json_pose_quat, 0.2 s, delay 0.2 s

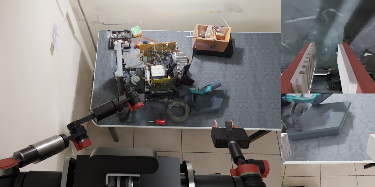R 308 -415 201, 76 -2 -65, -1 -100 2, 70. L 454 19 26, 14 -2 -99, -9 100 -4, 19. Camera -39 -47 1383, 38 2 -92, 2 -100 -1
{"right": {"position": [0.308, -0.415, 0.201], "rotation": [0.013, 0.908, -0.002, 0.419], "gripper": 0.070}, "left": {"position": [0.454, 0.019, 0.026], "rotation": [0.067, -0.047, 0.996, -0.015], "gripper": 0.019}}

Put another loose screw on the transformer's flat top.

{"left": {"position": [0.454, 0.028, 0.021], "rotation": [0.063, 0.006, 0.998, -0.001]}}
